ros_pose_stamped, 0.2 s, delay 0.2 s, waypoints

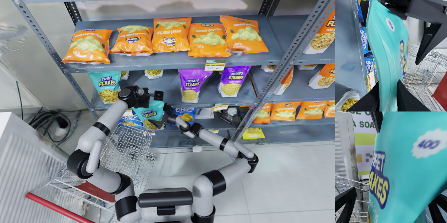R 464 48 191, 36 93 5, 93 -36 6, 90. L 466 75 269, 10 -21 -97, -99 8 -12, 16. Camera -93 -9 1124, 52 -2 -86, -6 -100 -1
right_pose: {position: {x: 0.4641, y: 0.0477, z: 0.1909}, orientation: {x: -0.556, y: -0.409, z: -0.609, w: 0.391}}
right_gripper: {position: 0.0895}
left_pose: {position: {x: 0.4659, y: 0.0745, z: 0.2689}, orientation: {x: 0.668, y: -0.734, z: 0.114, w: 0.034}}
left_gripper: {position: 0.0163}

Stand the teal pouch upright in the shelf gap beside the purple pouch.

right_pose: {position: {x: 0.4683, y: 0.0485, z: 0.1931}, orientation: {x: -0.556, y: -0.406, z: -0.613, w: 0.388}}
right_gripper: {position: 0.0335}
left_pose: {position: {x: 0.4649, y: 0.0743, z: 0.2695}, orientation: {x: 0.673, y: -0.730, z: 0.116, w: 0.035}}
left_gripper: {position: 0.0000}
